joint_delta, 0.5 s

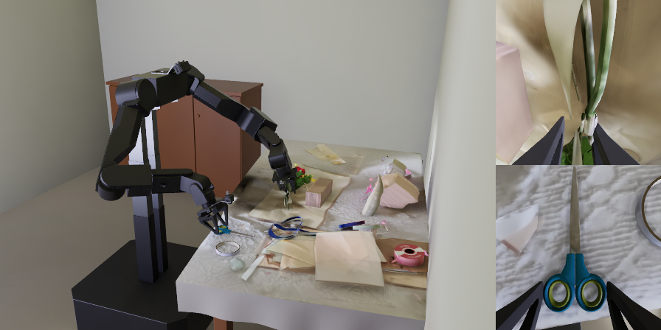R joints -12 47 41 -106 -49 -45 53, 393 -310 16, 48 -4 -88, -9 -100 0, 65. L joints 60 -7 -76 52 31 -32 -76, 554 56 32, 27 24 -93, -94 -12 -31, 26. Camera 997 -1661 795, -33 88 -34, 94 35 0

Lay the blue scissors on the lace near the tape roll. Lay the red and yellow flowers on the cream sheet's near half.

R500500500499500500503525 L499500500499499500500523
